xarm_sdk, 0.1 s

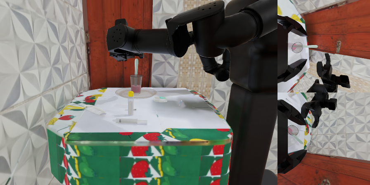R 473 -221 251, 96 15 -24, 16 -99 0, 94. L 526 -134 208, -16 -95 -27, -99 14 10, 90. Camera 425 773 259, 7 -97 -25, -100 -7 1
right.set_servo_cartesian([473.0, -220.9, 251.5, -179.6, -76.1, 8.7])
right.set_gripper_position(850)
left.set_servo_cartesian([525.7, -134.1, 208.1, 159.8, -73.5, -78.6])
left.set_gripper_position(807)

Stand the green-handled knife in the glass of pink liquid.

left.set_servo_cartesian([527.5, -125.9, 218.3, 160.1, -73.7, -78.8])
left.set_gripper_position(806)
